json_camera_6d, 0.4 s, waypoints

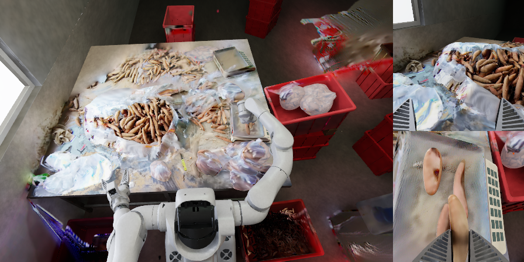R 378 -63 1437, 35 19 92, 93 -17 -32, 23. L -441 240 1108, -43 -46 78, 88 -40 24, 119. Camera 1364, -3 -56 -83
{"right": {"position": [0.378, -0.063, 1.437], "rotation": [-0.093, -0.968, 0.231, 0.932, -0.167, -0.321], "gripper": 0.023}, "left": {"position": [-0.441, 0.240, 1.108], "rotation": [-0.202, -0.788, -0.582, 0.882, -0.405, 0.242], "gripper": 0.119}}

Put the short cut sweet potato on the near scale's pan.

{"right": {"position": [0.435, -0.044, 1.462], "rotation": [0.015, -0.971, 0.237, 0.919, -0.079, -0.385], "gripper": 0.000}, "left": {"position": [-0.441, 0.240, 1.108], "rotation": [-0.201, -0.788, -0.582, 0.883, -0.403, 0.242], "gripper": 0.119}}
